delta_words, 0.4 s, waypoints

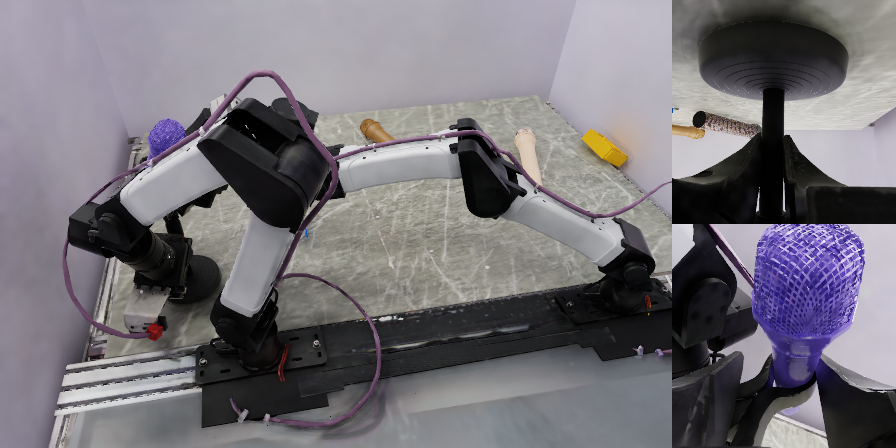R -259 432 623, -89 -25 -39, -24 -46 85, 60. L -270 623 642, 5 87 50, -100 1 8, 17. Camera 687, 0 65 76, 100 1 0

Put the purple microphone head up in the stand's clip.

R right 14 up 14 away 5 tipleft 1 open 1 L right 0 tipaway 0 close 17
